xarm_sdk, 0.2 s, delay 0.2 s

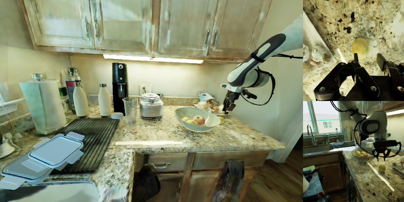R 578 -165 115, 12 -4 -99, -73 67 -12, 46. Camera 181 625 396, 87 -38 -32, -39 -92 5
arm.set_servo_cartesian([577.6, -165.4, 114.6, -173.2, 2.9, -132.0])
arm.set_gripper_position(443)

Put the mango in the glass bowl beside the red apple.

arm.set_servo_cartesian([590.8, -173.6, 85.2, -173.0, 3.1, -130.1])
arm.set_gripper_position(848)
